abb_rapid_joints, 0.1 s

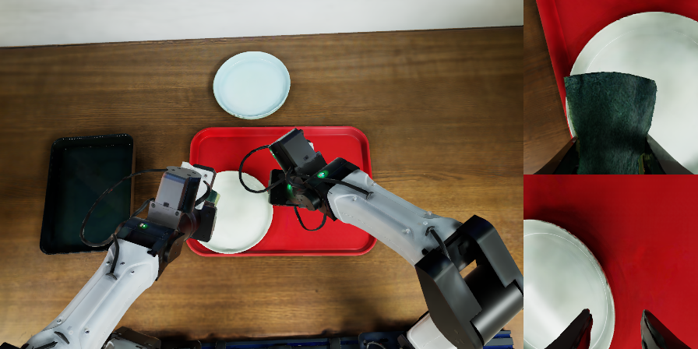R joints 35 99 60 -29 -3 42, 312 -18 83, 29 26 -92, -3 -96 -28, 30. L joints -21 72 37 -25 -2 -3, 275 146 98, 46 -15 -87, -29 -96 1, 36. Camera 21 21 916, 37 0 -93, -4 -100 -2
T_ROB_R: MoveAbsJ [35.0,98.7,60.4,-29.1,-2.5,42.1], vmax, fine, tool0;
T_ROB_R: g_MoveTo 30.2;
T_ROB_L: MoveAbsJ [-21.1,72.1,37.3,-25.2,-1.9,-3.4], vmax, fine, tool0;
T_ROB_L: g_MoveTo 36.2;

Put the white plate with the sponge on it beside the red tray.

T_ROB_R: MoveAbsJ [36.0,95.3,56.9,-28.5,-4.3,41.9], vmax, fine, tool0;
T_ROB_R: g_MoveTo 30.4;
T_ROB_L: g_MoveTo 0.0;
